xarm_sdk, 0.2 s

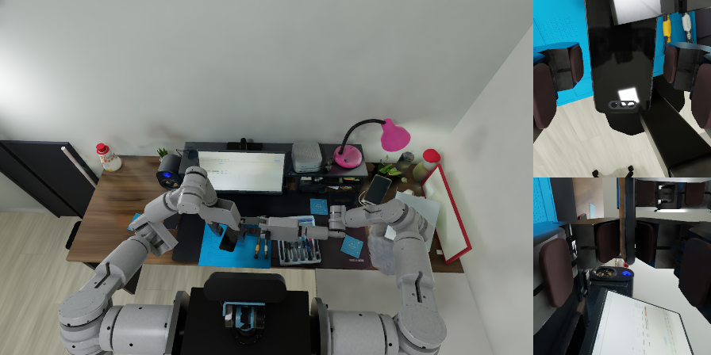R 453 112 146, 8 100 -4, 2 4 100, 16. L 404 116 153, -1 -14 -99, -30 -94 14, 94. Camera -104 -39 1334, 57 1 -82, 3 -100 1
right.set_servo_cartesian([453.4, 111.7, 146.3, 92.4, -0.9, 175.3])
right.set_gripper_position(135)
left.set_servo_cartesian([404.5, 115.9, 153.2, 172.1, -2.1, -17.6])
left.set_gripper_position(783)

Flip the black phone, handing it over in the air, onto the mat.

right.set_servo_cartesian([455.1, 110.0, 145.2, 92.4, -0.9, 174.8])
right.set_gripper_position(132)
left.set_servo_cartesian([404.7, 116.0, 151.7, 172.2, -2.1, -17.7])
left.set_gripper_position(793)
